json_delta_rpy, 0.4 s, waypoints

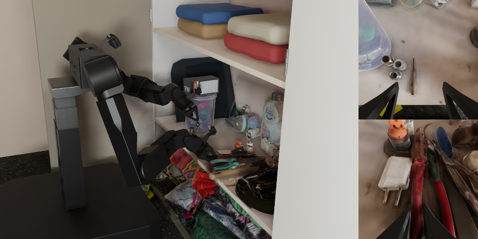R 474 -154 18, 77 -6 -64, -8 -100 0, 18. L 483 82 124, 59 -1 -81, -1 -100 1, 65. Camera -297 -1645 802, 36 87 -34, 93 -38 0

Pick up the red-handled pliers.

{"right": {"position": {"x": -47.1, "y": 21.5, "z": 67.9}, "rotation": {"roll": -10.3, "pitch": -8.3, "yaw": 5.0}, "grip": 0.00}}
